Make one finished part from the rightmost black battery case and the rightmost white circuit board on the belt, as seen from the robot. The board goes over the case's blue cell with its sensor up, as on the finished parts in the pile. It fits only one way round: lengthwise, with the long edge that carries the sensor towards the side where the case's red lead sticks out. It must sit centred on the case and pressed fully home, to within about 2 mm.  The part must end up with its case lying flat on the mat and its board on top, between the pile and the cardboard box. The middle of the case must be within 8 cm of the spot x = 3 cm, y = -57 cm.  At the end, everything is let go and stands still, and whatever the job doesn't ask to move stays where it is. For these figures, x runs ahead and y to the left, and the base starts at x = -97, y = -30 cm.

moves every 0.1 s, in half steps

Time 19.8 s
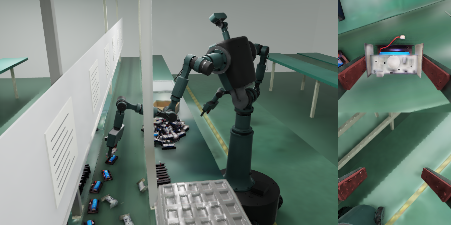C521 R578739874458586529563505578086e672667814 L422703623475597504517500598070e505656648 E500540

L498508501
L500508500
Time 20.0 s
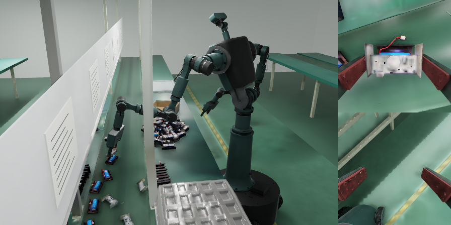C521 R578739874458586529563505578086e672667814 L421704623475597504517500598070e505656648 E500540

L500508500
L500508500
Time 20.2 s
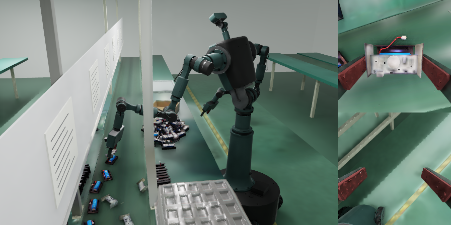C521 R578739874458586529563505578086e672667814 L421705623474597504517500599070e505656647 E500540

L500506500
L502506499
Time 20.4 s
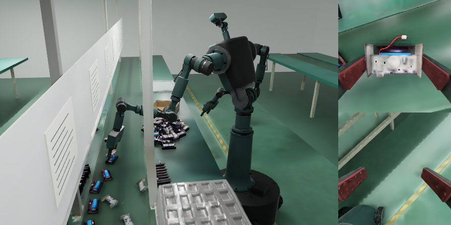C521 R578739874458586529563505578086e672667814 L421705623474597504517500599070e505656647 E500540

L502504499
L500504500
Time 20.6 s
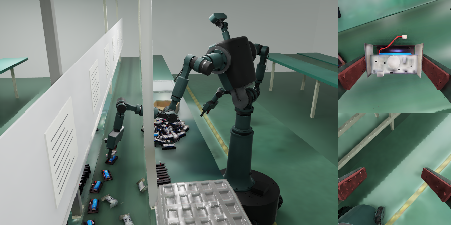C521 R578739874458586529563505578086e672667814 L421706623474597504517500599070e505656647 E500540

L500504500
L500506500
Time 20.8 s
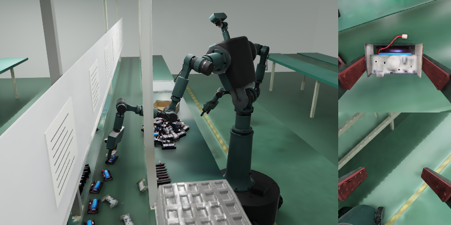C521 R578739874458586529563505578086e672667814 L421706623474597504517500599070e505656647 E500540

L500506500
L500504500
